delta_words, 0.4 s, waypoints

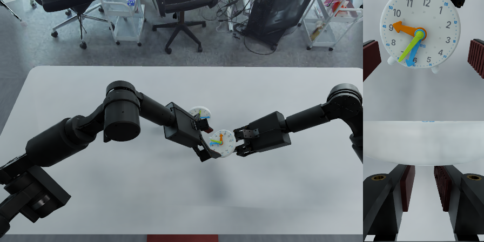R 160 664 234, -60 80 0, -1 0 100, 22. L 113 597 227, 64 77 0, 17 -14 -98, 85. Camera 740, 1 89 46, 100 -1 0

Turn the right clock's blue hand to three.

R right 0 close 22 L left 5 down 40 near 22 tipnear 10 ccw 11 tipleft 1 open 1
